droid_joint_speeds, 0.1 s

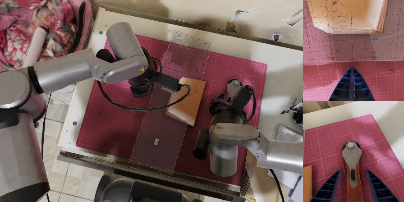R joints -80 -53 93 -124 -29 86 30, 431 -174 40, 66 -19 -73, -29 -96 -1, 47. L joints -79 53 -71 -88 -88 -73 -46, 411 102 54, -2 -21 -98, -100 9 0, 0. Camera 194 53 891, 20 4 -98, 23 -97 1

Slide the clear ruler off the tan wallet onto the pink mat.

[-0.04, 0.20, -0.72, 0.41, -1.13, 0.12, 0.53, 0.96, 0.00, 0.00, 0.00, 0.00, 0.00, 0.00, 0.00, 1.00]
